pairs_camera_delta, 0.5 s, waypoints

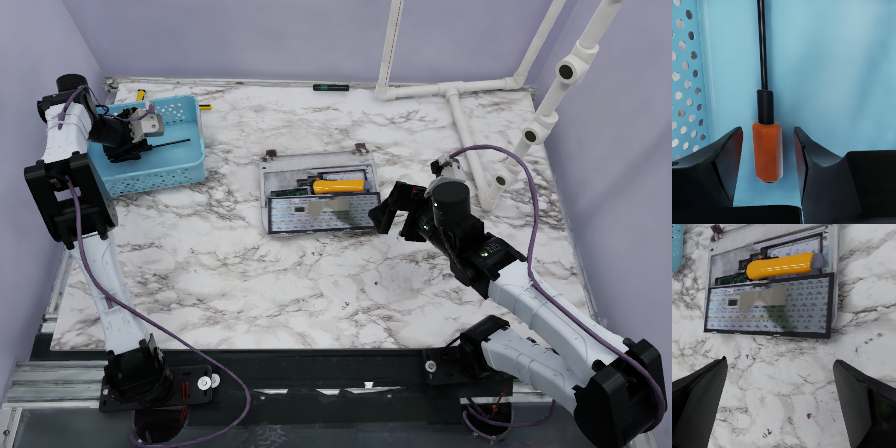R 113 -20 935, -42 -47 78, 86 8 51, 88. L -468 -181 1131, 40 3 91, 27 95 -16, 43. Camera 964, 4 -48 -87

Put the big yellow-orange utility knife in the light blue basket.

R: position x=+0 y=+0 z=+0 | L: position x=+145 y=-33 z=-128 rotation rx=-2.0 ry=+3.4 rz=+2.7 grip=+1
